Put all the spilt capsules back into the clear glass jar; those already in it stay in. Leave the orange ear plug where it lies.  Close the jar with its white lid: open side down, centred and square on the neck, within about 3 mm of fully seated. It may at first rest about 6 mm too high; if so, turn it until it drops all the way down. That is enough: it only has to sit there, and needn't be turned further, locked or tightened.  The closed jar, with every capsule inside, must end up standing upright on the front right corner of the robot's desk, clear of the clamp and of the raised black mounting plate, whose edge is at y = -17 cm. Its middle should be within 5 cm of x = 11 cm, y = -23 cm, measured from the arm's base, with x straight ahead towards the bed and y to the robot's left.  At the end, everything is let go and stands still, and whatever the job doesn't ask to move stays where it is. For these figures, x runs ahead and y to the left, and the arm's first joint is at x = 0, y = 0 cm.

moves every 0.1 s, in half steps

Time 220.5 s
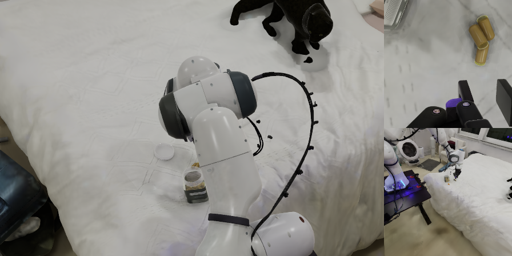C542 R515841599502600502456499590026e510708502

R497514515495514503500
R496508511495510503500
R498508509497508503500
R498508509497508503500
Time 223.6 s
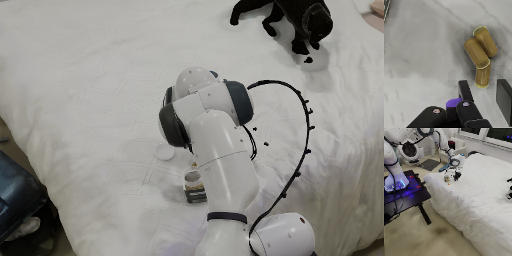C542 R513853600501600497463503593026e510719506

R493502512505498503500
R494502510505498503500
R496504507
R497504505
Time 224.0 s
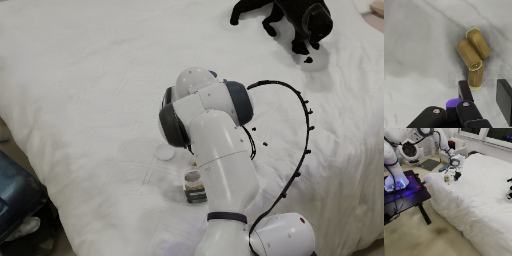C542 R513853602501600499463501593026e510719506

R500504502
R501508498
R501514496
R501518494
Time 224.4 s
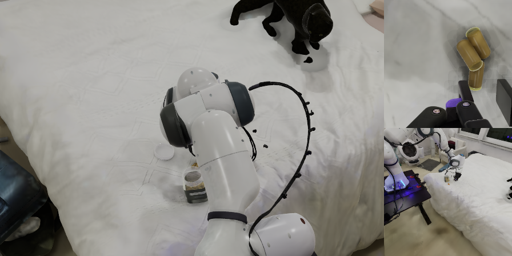C542 R513855602500600499463501593026e510720507

R498520492
R499516494
R499512494
R499506496500500500473
